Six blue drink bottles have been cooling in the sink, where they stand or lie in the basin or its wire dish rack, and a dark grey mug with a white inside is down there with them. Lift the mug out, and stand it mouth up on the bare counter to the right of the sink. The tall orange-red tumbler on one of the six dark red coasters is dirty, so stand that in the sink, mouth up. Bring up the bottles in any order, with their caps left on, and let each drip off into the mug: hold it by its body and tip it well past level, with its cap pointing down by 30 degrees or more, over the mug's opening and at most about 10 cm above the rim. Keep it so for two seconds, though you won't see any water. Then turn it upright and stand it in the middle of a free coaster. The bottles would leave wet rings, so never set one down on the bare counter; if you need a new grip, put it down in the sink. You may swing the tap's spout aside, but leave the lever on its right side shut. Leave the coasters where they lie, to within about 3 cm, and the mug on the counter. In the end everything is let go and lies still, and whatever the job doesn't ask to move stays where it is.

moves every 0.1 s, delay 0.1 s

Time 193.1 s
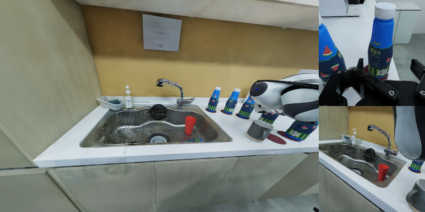C525 R695558354591542504504500400088e609454264

R502500502
R502500502
R501500502
R500501502
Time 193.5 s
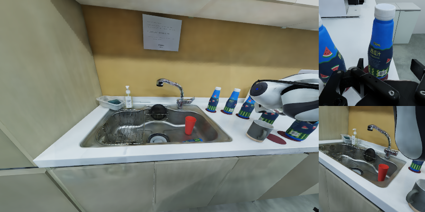C525 R695558354591542504504500400088e609454264

R500502502
R500502501
R501502501
R501502501
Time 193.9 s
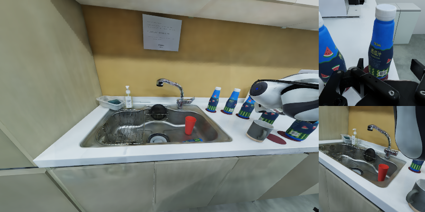C525 R695558354591542504504499400088e609454265

R501502501
R500502501
R500502501
hold
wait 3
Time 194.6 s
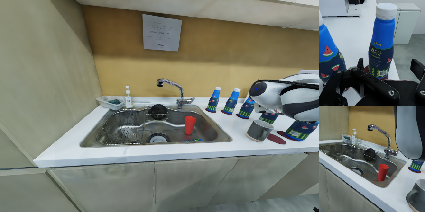C525 R695558355591542504504499400088e610454265

hold
R514505501
R528511503501499500500
R537515504
R543518505
R542519506
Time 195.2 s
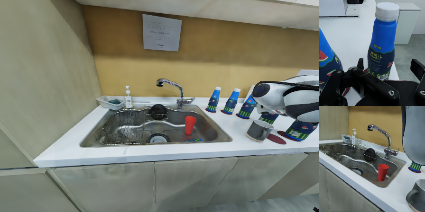C525 R703561354591542503504498400088e612456268

R537517507
R531515508503498500500
R522511507503498500500
R517510506503499500500
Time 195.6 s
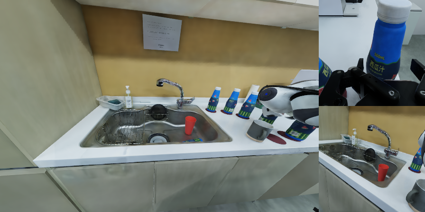C525 R712565355591542503504497400088e615459273

R515508505503499500500
R513507505503498500500
R513507504503498500500
R513507504503498500500
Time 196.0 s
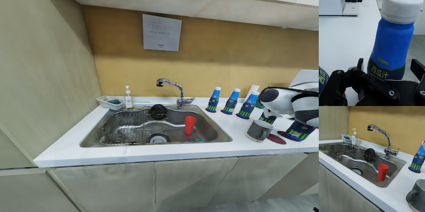C525 R716566356591542502504497400088e617461275

R513507503503499500500
R512507503503499500500
R510506503503499500500
R507505503504498500500
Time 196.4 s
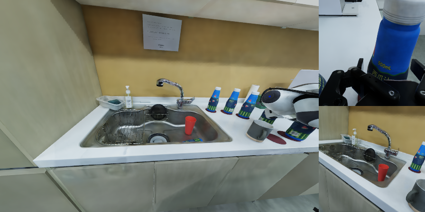C525 R719568356591542502504497400088e618462276

R505503503504498500500
R503502502503498500500
R503502502503499500500
R502502502503499500500
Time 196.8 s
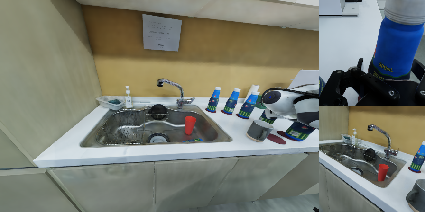C525 R719568356591542503504498400088e619462277

R502502501
R501502501
hold
hold
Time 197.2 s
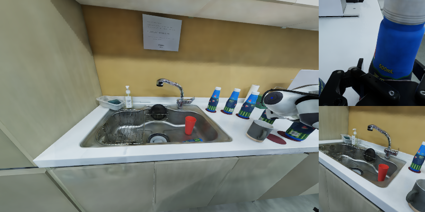C525 R720568356591542504505500400088e619462277

hold
R499500501500500500460
R499499500500500500460
R500499499500500500460
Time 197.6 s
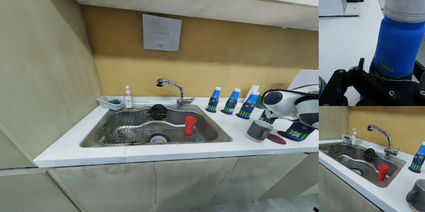C525 R720569357591542505505500400074e619462277

R500499499500500500460
R500499499500500500460
R500499499500500500460
R500495499500500500460
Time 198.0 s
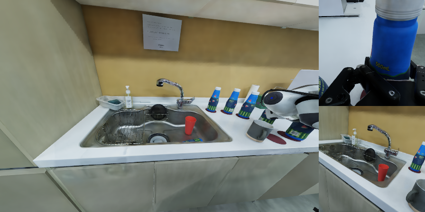C525 R720569357591542505505501400067e619462277

R500491499
R499488500
R499486500
R497486502
R495488504
R493491505
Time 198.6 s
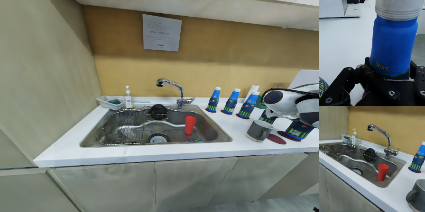C525 R720567357591542505505501400067e619462276

R492495505
R494496502
R496499500
R498501498
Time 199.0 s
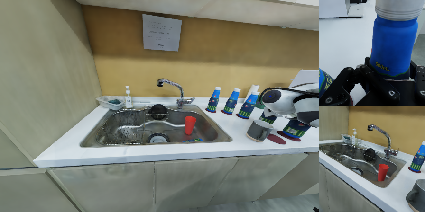C525 R718567360590542507506502400067e619462276

R498504498
R499507498
R499505498
R499503498
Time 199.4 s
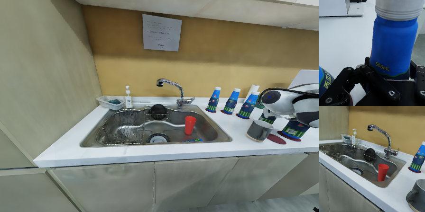C525 R718569359590542506507501400067e619463277

hold
hold
R499500499499502500521
R499500499499502500521
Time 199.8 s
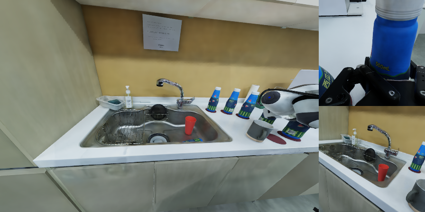C525 R718569359590542506507501400067e619463277

R499500499499502500521
R499500500499501500513
R485495500
R472489500497500501500
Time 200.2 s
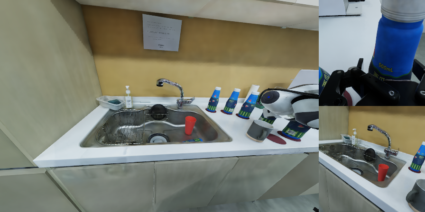C525 R718569359590543505505502400087e619463277

R463485499497500501500
R454482497497500502500
R450481494496500503500
R452482491496500504500
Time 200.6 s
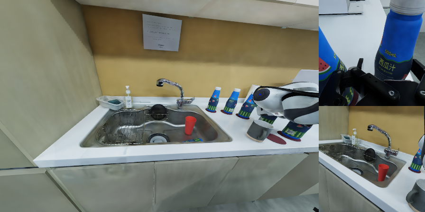C525 R707566362590544503504500400087e615461276

R452483491496500505500
R451484491496500506500
R455486491495500506500
R454487492495500506500
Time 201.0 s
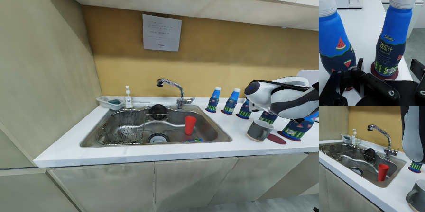C525 R694564363588548501503497400087e611458273

R453488493495500506500
R455490493495500506500
R453490494495500507500
R453491494495500507500
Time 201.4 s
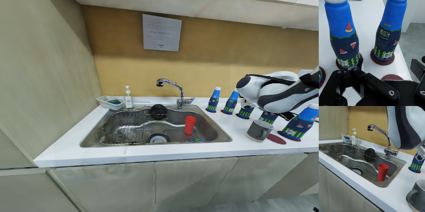C525 R681562364585553498502493400087e607456270

R457491494495500506500
R457492496495500506500
R456493497496501507500
R459494499496501507500
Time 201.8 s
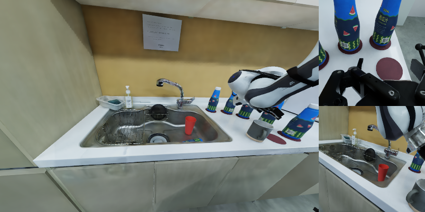C525 R666562363581559495501489401087e604455269

R459495501496500507500
R458496502496500507500
R460497502497500506500
R460500503497500506500
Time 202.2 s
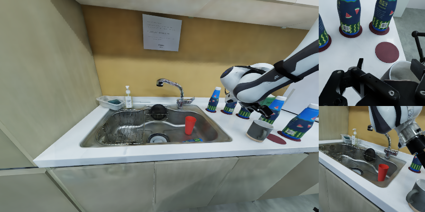C525 R653563364576564491501486401087e602455269

R460503504497501507500
R459507505497501507500
R459510506497501507500
R462512507497500507500
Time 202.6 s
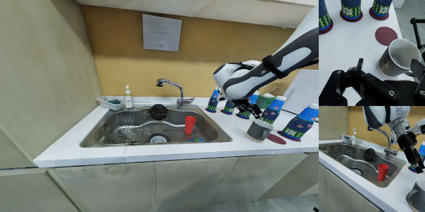C525 R639564365571570489501484401087e599456269

R462514507498500507500
R462516507498500507500
R466515507498500506500
R465517507498500506500
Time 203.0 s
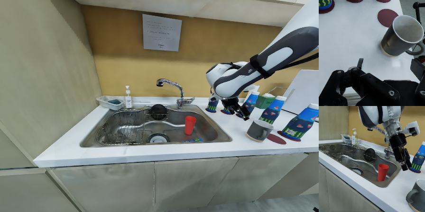C525 R626569366565575488502482402087e597457272

R465519507499500506500
R466519507499501506500
R464520507500501506500
R463522508501501506500
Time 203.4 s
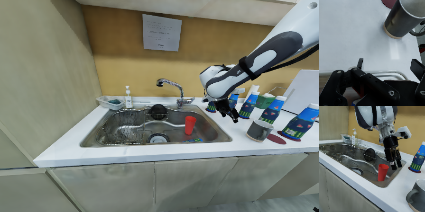C525 R615575366560579486503480402087e596459276

R466521508502501505500
R465523509503501506500
R464526509503502506500
R466525509503502506500
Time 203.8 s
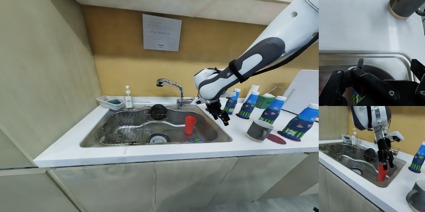C525 R603582367555582485505479402087e594462279

R465526509503502506500
R465526509503501506500
R463528509504501506500
R462529508504501506500
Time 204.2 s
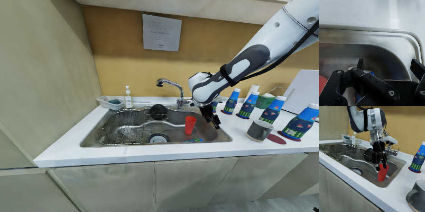C525 R592589367550586485506480402087e592465283

R465526508504502505500
R465527507504502505500
R464527508504502506500
R466526508503502506500
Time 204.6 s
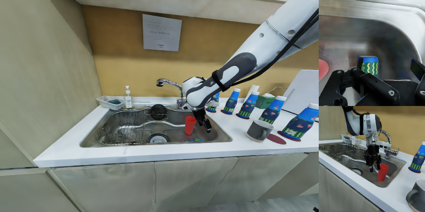C525 R580599368544589486507481402087e589469288

R465527508503501506500
R465528508504501506500
R466527508504501505500
R469525507504502505500
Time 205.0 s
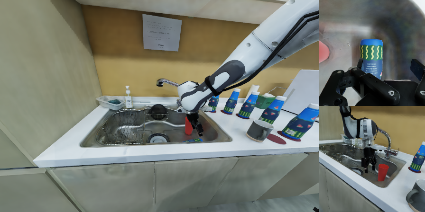C525 R569606368539591487508483402087e587473291

R473521507503502504500
R478518507503502504500
R482514507503502503500
R485512507503501502500
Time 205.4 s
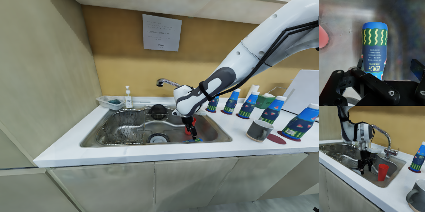C525 R562612368536592487509483402087e585477294

R488509506503501502500
R489508506503501502500
R491506506503502502500
R492506506503502502500
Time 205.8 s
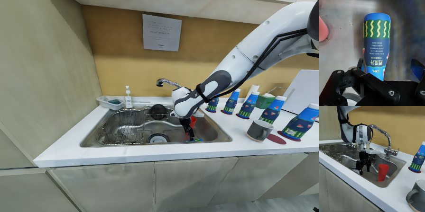C525 R559615368535593488509484402087e584479295

R492506506503502502500
R492505505503501501500
R494504505503501501500
R496502505503501501500
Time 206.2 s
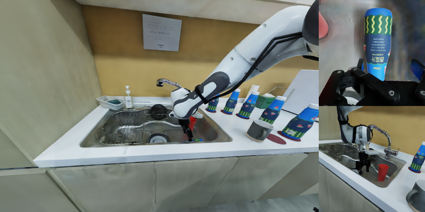C525 R557616368533593488509484402087e584480296

R498501505503501501500
R499500505503501500500
R499500505
R500500504
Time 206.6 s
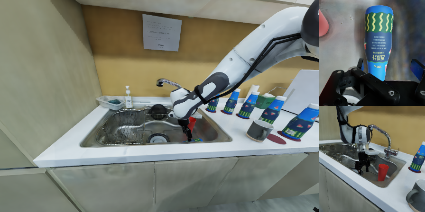C525 R556616369533594489509485402087e584480296

R501500504
R502500503
R502500502
R503500502
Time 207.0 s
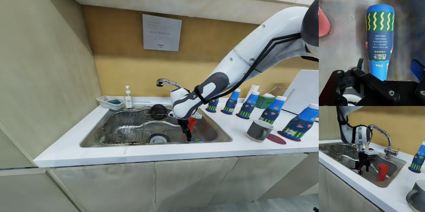C525 R556616369532594489508486401087e584480296

R502500501
hold
hold
hold
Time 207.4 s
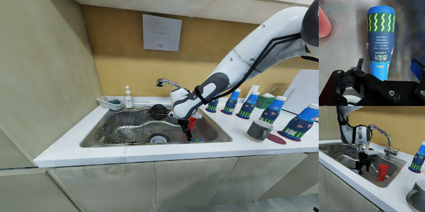C525 R556616370533594490508487401087e584480296

hold
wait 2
R505515501
R509529501501501499500
R511538501502501498500
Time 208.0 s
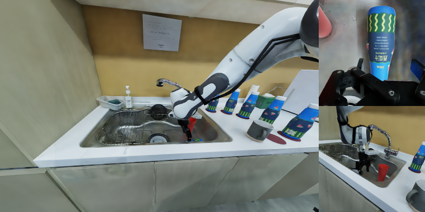C525 R557618370533594491508487401087e583482297

R511543499
R509541498
R507534499
R506527500
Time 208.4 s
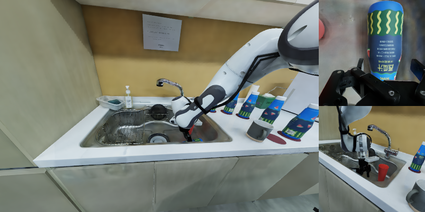C525 R560630369535593492508488401087e583486300

R505520502
R503512503
R502510503
R501509502
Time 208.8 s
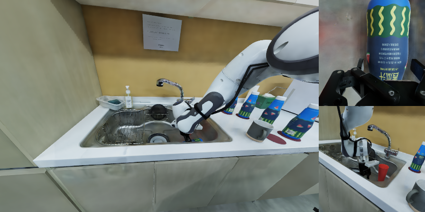C525 R562636369535593492507488401087e583490302

R501509502
R502510501
R502510501
R502511501
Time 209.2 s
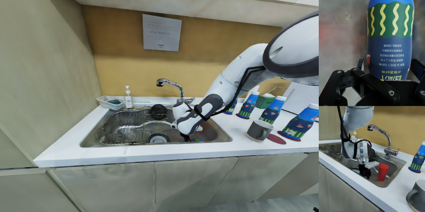C525 R563639369535593492507488401087e582492303

R501508501
R501505502
R500503502
R500501502
